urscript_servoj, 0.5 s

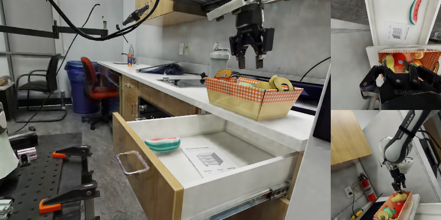R joints 8 17 -8 -103 -6 129 2, 674 -16 155, 16 -11 -98, -2 99 -12, 62. Camera 214 -472 177, 38 88 -28, 92 -38 6
servoj([0.1315, 0.2970, -0.1355, -1.8002, -0.0962, 2.2588, 0.0321])
rq_move(76)

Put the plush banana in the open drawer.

servoj([0.1218, 0.3700, -0.1400, -1.6935, -0.1029, 2.2066, 0.0198])
